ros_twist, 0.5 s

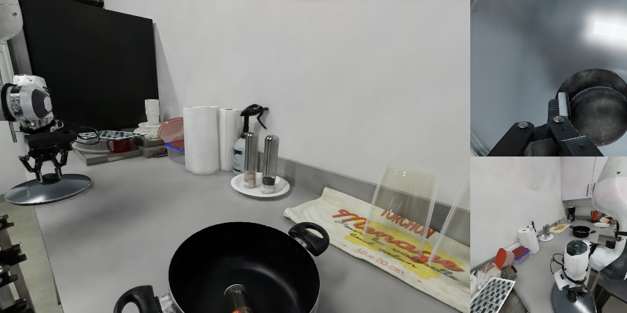R 327 410 49, -1 0 -100, -99 -16 1, 47. Camera 255 -595 391, 67 68 -30, 71 -70 3

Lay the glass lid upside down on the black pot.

twist: {linear: {x: 0.001, y: 0.001, z: 0.000}, angular: {x: 0.00, y: 0.00, z: 0.00}}
gripper: {position: 0.070}
